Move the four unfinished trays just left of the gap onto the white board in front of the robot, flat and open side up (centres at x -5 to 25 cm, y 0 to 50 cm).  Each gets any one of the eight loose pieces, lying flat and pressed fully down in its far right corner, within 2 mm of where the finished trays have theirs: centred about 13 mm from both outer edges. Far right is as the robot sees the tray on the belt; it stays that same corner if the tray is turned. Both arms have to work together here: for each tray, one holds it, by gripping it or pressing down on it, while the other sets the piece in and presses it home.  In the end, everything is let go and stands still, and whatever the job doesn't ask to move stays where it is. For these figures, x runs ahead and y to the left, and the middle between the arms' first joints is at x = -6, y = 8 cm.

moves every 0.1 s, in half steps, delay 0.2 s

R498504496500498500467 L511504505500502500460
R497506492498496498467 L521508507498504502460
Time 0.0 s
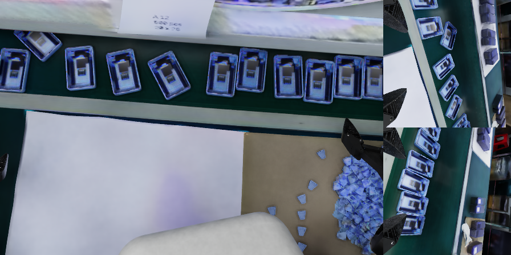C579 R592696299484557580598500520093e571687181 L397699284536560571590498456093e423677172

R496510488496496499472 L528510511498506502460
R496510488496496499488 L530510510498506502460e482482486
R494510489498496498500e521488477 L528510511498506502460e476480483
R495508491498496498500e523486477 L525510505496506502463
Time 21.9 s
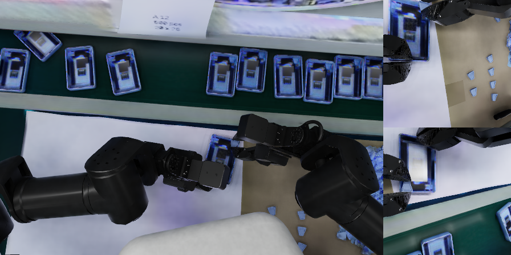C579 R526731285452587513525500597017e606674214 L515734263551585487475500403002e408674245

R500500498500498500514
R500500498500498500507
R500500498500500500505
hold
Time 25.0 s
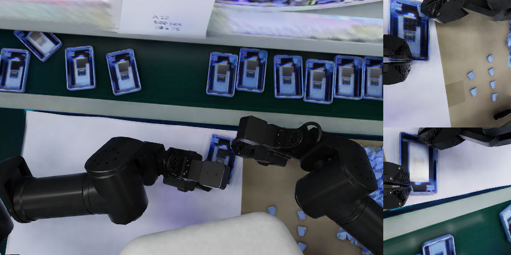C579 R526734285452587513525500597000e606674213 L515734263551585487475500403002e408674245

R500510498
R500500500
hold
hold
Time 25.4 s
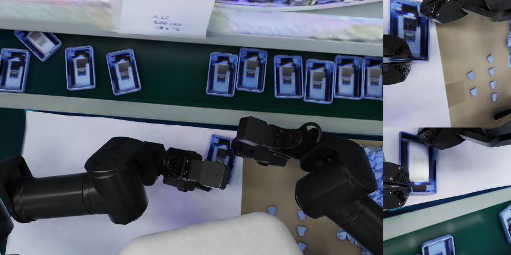C579 R526734285451586513525499597000e606674213 L515734263551585487475500403002e408674245

hold
hold
L500500500500500500514
L500500500500500500510
L500500500500500500509
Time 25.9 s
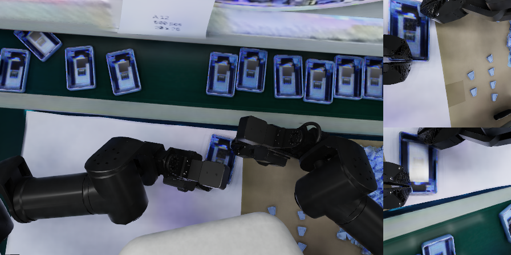C579 R526734285452587513525500597000e606674213 L515734263551585487475500403002e408674245

hold
hold
hold
hold
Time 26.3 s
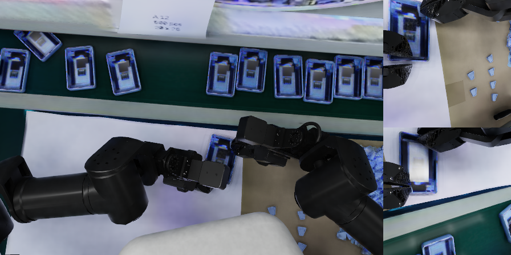C579 R526734285452587513525500597000e606674213 L515734263551585487475500403011e408674245

R500480500 L500478500
R500460500 L500458500
R518448486502490502529 L486448520500496498500
R539452471504482501529 L468452536500492498500
R561454460502480500524 L449452555502486500500
R564450451500480500509 L445448558500486500500
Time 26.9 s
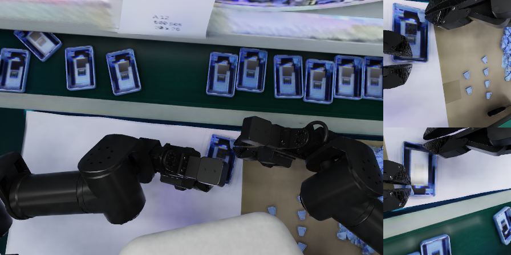C579 R528727282451586510521500598012e609671213 L513727265551585487477500403011e407672246

R571448453502480498500 L443448560500486500500
R568448451502478498500 L442448564502486500500
R561454456502480498500 L447454555502486500500
R554462463502484498500 L454460548500488500500
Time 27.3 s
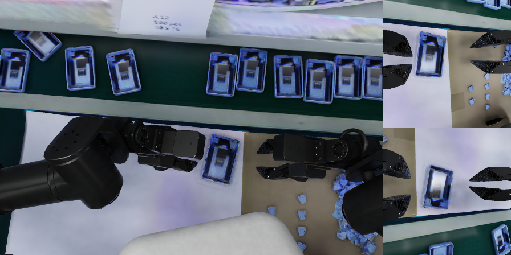C579 R541718273449586503506500600028e621659204 L502718277552585492486499401011e400667246

R535480475500490500500 L468478532500492500500
R520494485 L475494527502492500500
R513500488500496500500 L478504519
R513500490 L478506519498494500500
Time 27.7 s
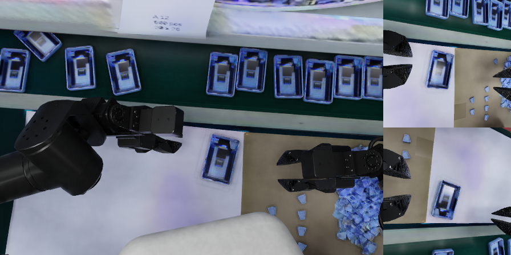C579 R549712266450586499496499600028e627648197 L494711285553585497493501400011e396663245

R513500492500496500500 L478506519498494500500
R513506490498496500500 L480508517
R515510490500496500500 L478510517498496500500
R515510490500496500500 L478512519498494500500
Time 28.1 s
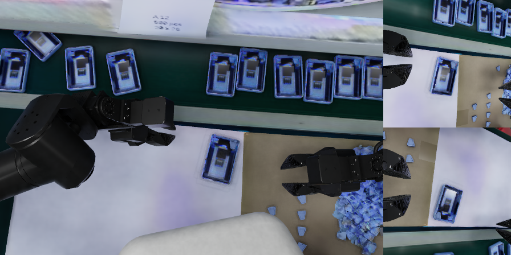C579 R551712264450586497493499600028e628646194 L490712289553585498496501400011e394662243

R515510490500496498500 L480512519
R515512492500496498500 L478512519500494500500
R515512490500496500500 L476512517500494500500
R513510492500496500500 L480512515
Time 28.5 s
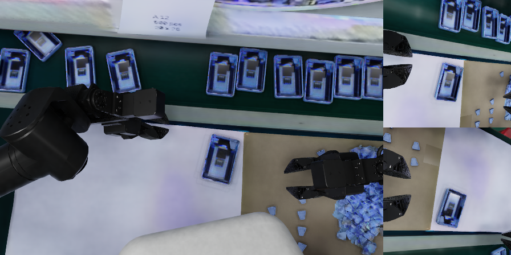C579 R554714262450587496490499600028e628645192 L486714294553585500499500400011e392662242

R511510493 L480512517498496500500
R511512493500496500500 L480512517498494500500
R511514491 L480512519498494500500
R513514492500496500500 L480514519
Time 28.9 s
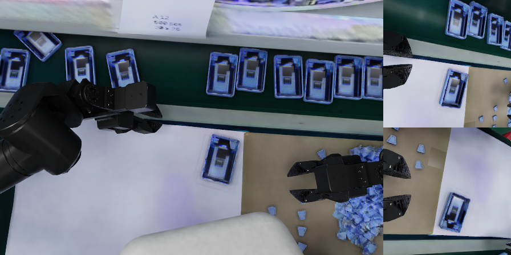C579 R556716260450587494488500599028e628644190 L483716297553585502502501400011e391661240

R511514493 L478514519500494500500
R513514492500496500500 L478514517498494500500
R509512493 L482512514498496500500
R511512494500496500500 L482512516500496500500
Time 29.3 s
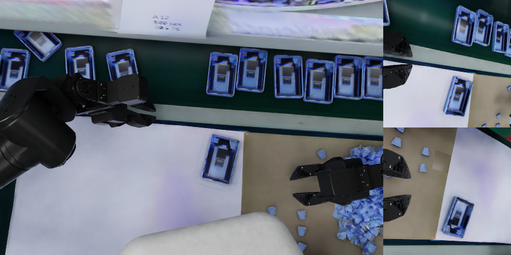C579 R558719259450587493485500599028e628643188 L479718301553585503506500400011e390661239

R511512494 L480512517500494500500
R513514492500496500500 L478514517498494500500
R511514493 L478512519
R511514493500496500500 L478512519498496500500
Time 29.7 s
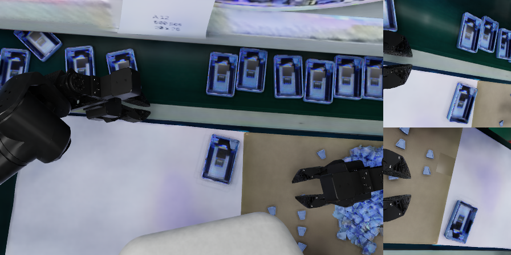C579 R560722257451587491482500598028e628643187 L475720305553585505509500400011e390661238

R511514493 L478512519500494500500
R511514494500496500500 L482512516500494500500
R509512495 L482514514
R509512495502496500500 L482512516498496500500
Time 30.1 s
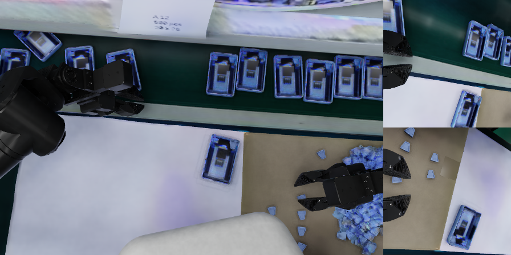C579 R562725255451586490480500598028e628643186 L471722309553585507512500401011e390661238

R509512493502496500500 L482510518498494500500
R511512494500496500500 L484508518
R509510495 L488508516500496498500
R508508497 L488508514
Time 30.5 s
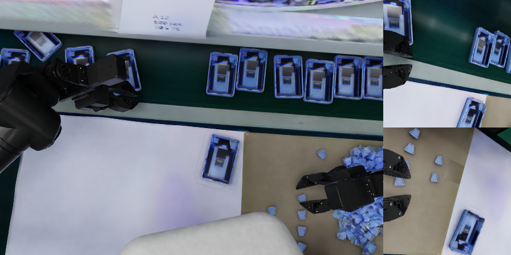C579 R564727254451587489477500597028e628643186 L467724312552585508515500401011e390661238

R506506497500496500500 L489508509500496500500
R506506497 L491508507
R506506497 L493508507
R506506497 L493506507500498498500
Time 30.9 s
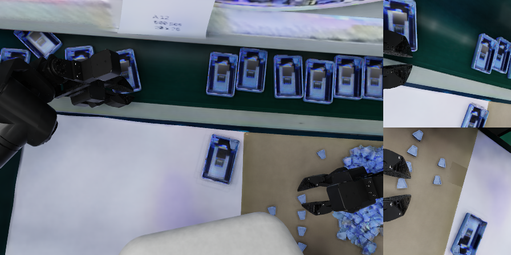C579 R565729253451586488476500597028e628643186 L465725315552585509517500401011e390661238

R504504498 L495504507
R504502499502498500500 L495506507498498500500
R502502502 L497506504
R502502502 L499504504500498500500
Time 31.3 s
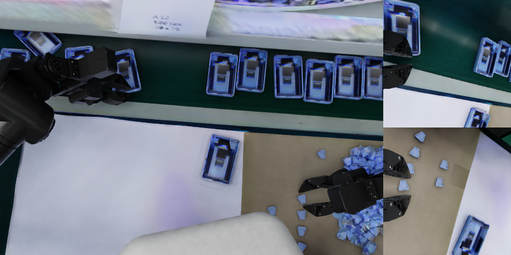C579 R566730252452587487475500597028e628642186 L463726317552585510518500402011e390661238

R502502500 L498506502
R502502500 L496506502
R502502500 L496504502500498498500
R502502500 L497504504
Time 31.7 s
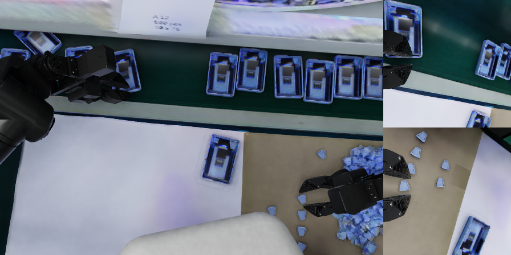C579 R567731252452587487474500597028e628642186 L462727318552585511519500402011e390661238

R502502500500498500500 L496504502
L496504502
R502500500 L499504504498498500500
R502500500 L497504504
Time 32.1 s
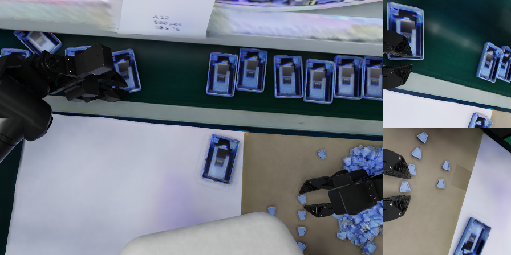C579 R567732251452587487474500597028e628642186 L461728319552585511520500402011e390661238

R504502499 L499504504
L498506500
hold
L504502498
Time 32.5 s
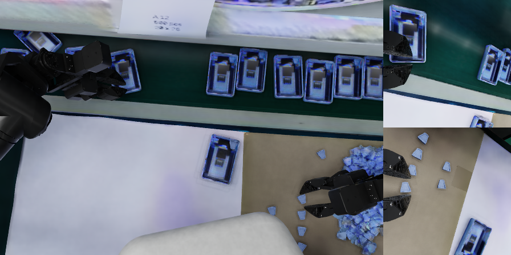C579 R567732251452587487473500596028e628642186 L460728320552585511521500402011e390661239

L504502498
L504502498
hold
hold
hold
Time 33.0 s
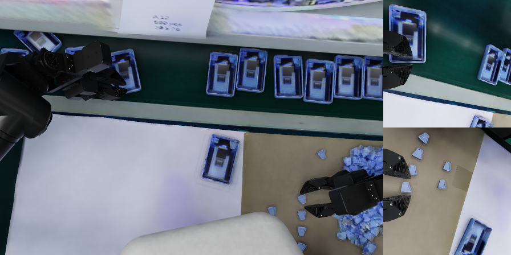C579 R567732251452587487473500596028e628642186 L460728320552585511521500402011e390661239

hold
R500502500500496500500 L500506500500498500500
R500506500 L500512498
R502508502500492500500 L499520496
R500510502500490500500 L500524498500498500500
R502508502500492500500 L502518498
R500510500 L501516496
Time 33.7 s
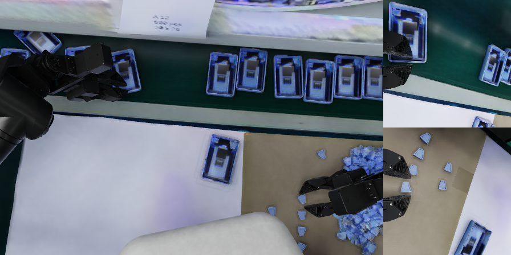C579 R568733251452587485470499595028e628642188 L460731320552585512522500402011e391662238

R502514500 L500516500
R500514500 L500518498
R498510500 L500516498
R498510500 L500512498
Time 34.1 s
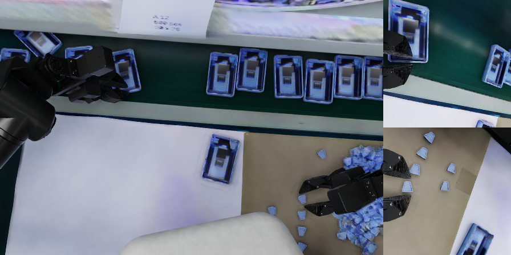C579 R568735252453587484467500594028e628643190 L460734320552585512523500403011e392663238

R498506500500500500484 L500508498500500500488
R498502500500500500484 L502504498500500500488
R498500500500500500487 L502502498500500500492
R498500500500500500495
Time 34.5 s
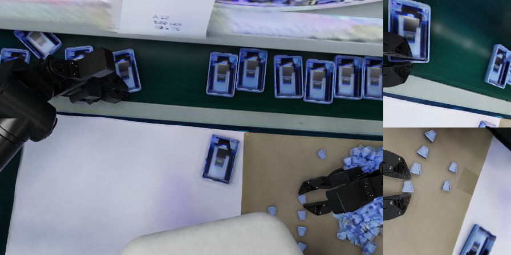C579 R568737252453587484467500594021e628644190 L460736320552585512523500403005e392664237

R498500500500500500495
R498500500500500500495
R500488498500500500505 L500486500
R500474498 L500472500
R500470500 L500464502
R500474500 L499464504
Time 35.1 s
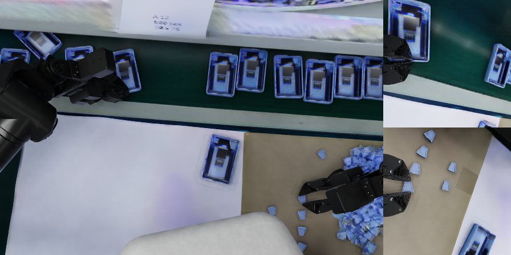C579 R568736252453587484468500595017e628644190 L460735319552585511523499403002e392664237

R500484498 L499478504
R500494498 L499490504
L498496502
L498496502
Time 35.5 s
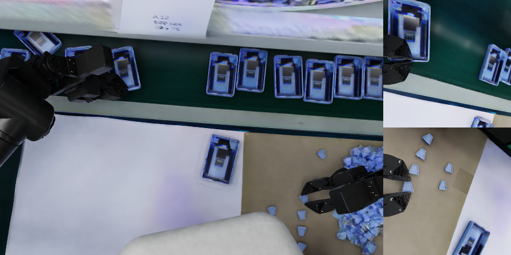C579 R568732252453587484468499595017e629642189 L460730320552585512523500403002e391663238

L498496502
L498496502
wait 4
R474480514500506500500 L515482476500506500498
R449462529500512500500 L532464450500510500498
R428448539502514502500 L544452434500516500498
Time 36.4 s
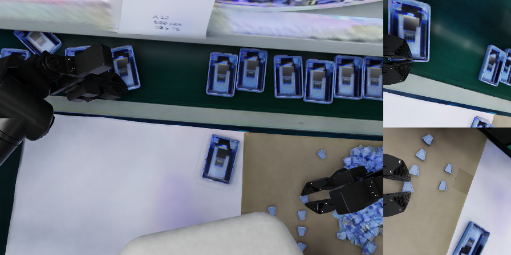C579 R567731252453587484469500595017e629642189 L460729319552585512522500402002e391662238

R425448542502516502500 L545452430500516500498
R426448540502514504500 L542454434502516500498
R430450537502512504500 L540458436500516500498
R447470529502508502500 L530476454500512500498
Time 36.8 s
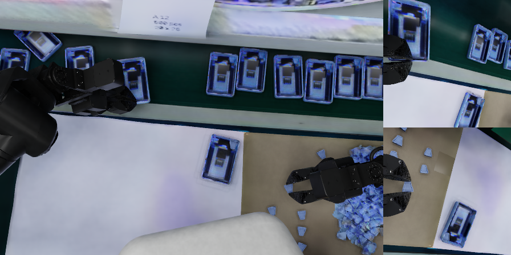C579 R555723259452587489480501598017e628646193 L468720307552585507513500401002e388660236

R461488523504506501500 L522494469500508500498
R470500518502506500500 L517506472500506500498
R470500516502506502500 L517508472500506500498
R474498514502504502500 L515508474
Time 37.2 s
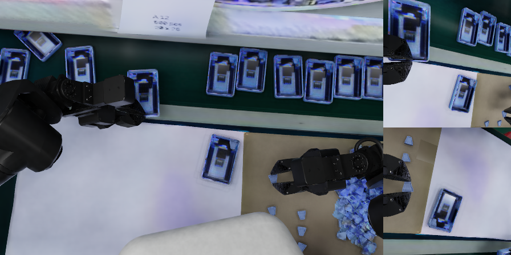C579 R546718264451587493487500599017e625652198 L474716299553585503506500400002e387659235

R476500515500506500500 L515510476500506500498
R474502517 L515512474498506500498
R470504518502504502500 L517514472498506500498
R472506518502506502500 L518514471
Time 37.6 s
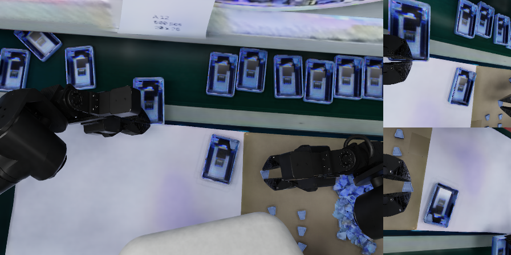C579 R542719266451587495491501600017e622657201 L476717294553585501502500400002e387659234

R474506515500506500500 L520514471500506498498
R474506515500506500500 L518514471500506498498
R476504515 L515514476500506500498
R478506515502504502500 L515514474
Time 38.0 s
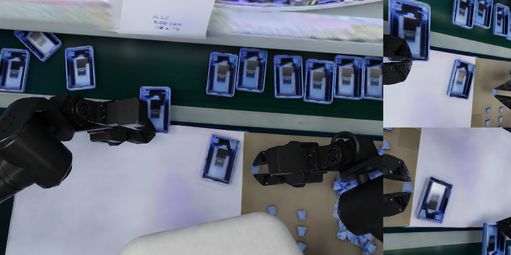C579 R536720269450587497494500600017e619662204 L479719290553585500499500400002e387660233

R476506517502506500500 L519514473500506500498
R474508517500508500500 L518514471498506500498
R472506516 L521514473498506498498
R476508515500506500500 L519512475500506498498
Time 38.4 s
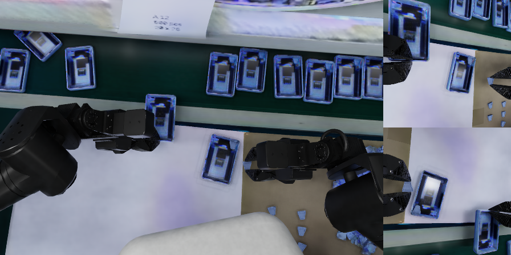C579 R532721271450587499498500600017e615666208 L482722285553585498495500400002e388661232

R476508517500506500500 L519514473500506500498
R476506515500506500500 L517514474
R476506515 L519512473500506498498
R474506515502506502500 L517512476500506498498
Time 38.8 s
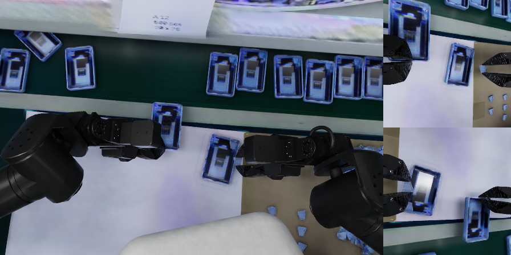C579 R527722274450587501502500600017e611670211 L485724281552585496492500400002e388662232

R474508517502506502500 L518514471498506500498
R476508515500506500500 L518514471500506500498
R474508517500506500500 L520514471500508498498
R474508517500506500500 L518514471500506500498
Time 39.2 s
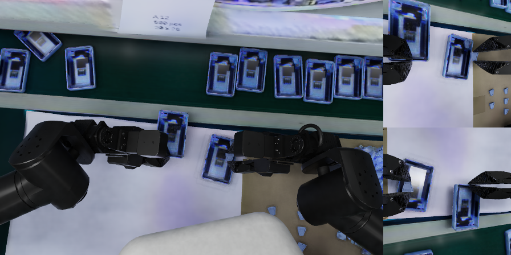C579 R522724276450586503506500600017e607673214 L488726277552585494488500401002e389664231

R478508515500506500500 L517514476498504500498
R476506515502506500500 L517512476498506498498
R476506517502506500500 L516510480
R476506515500506500500 L512512480500504500498
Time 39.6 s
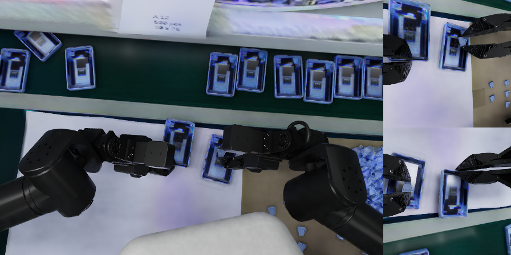C579 R518725279450587505510500600017e603676217 L491728272552585492485500401002e390665231

R480506515 L514512480
R479506513502504500500 L514510482500504500498
R484506514502506500500 L512508482
R483504510 L510508485500504500498
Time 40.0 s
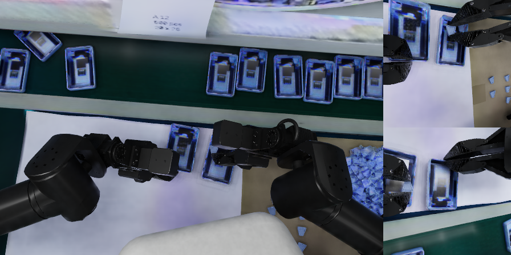C579 R513727281450587507513500599017e598678220 L493730269552585491482500402002e391666230

R487504512 L510506487
R487504512500504500500 L510506487498504498498
R489504511 L509506491
R489502507 L505506493
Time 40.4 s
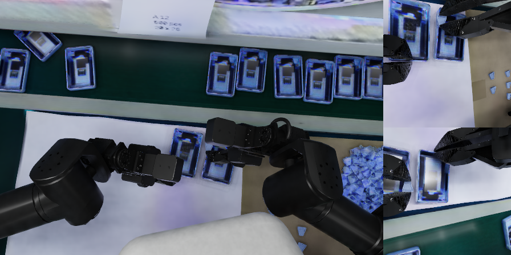C579 R511728283451587508516500599017e595680222 L494732266552585490480500402002e392667230

R491502509502502500500 L503506496
R491502509e481510496 L504506498
R493502507500504500500e481510496 L504508498
R492504503 L504508498
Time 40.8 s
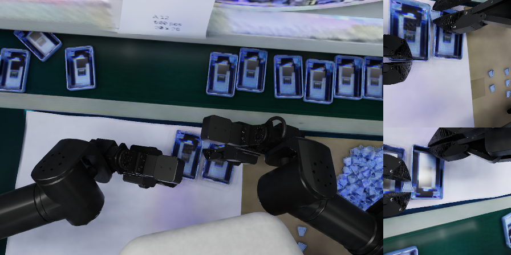C579 R509728284451587509517500599017e593680222 L495732266552585489479500402002e392667230

R493504507 L501506496
R493504507 L501506496
R493502507502502500500 L501506496
R493502507 L502506498
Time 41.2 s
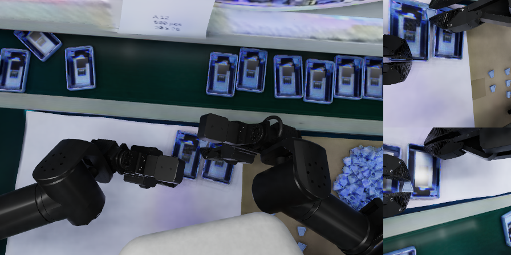C579 R507729285451587509518500598017e591682222 L495733265552585489479500402002e392667230

R493502507500504500500 L502508498
R493502507 L502508498
R493502509 L503506496
R493502507 L503506496
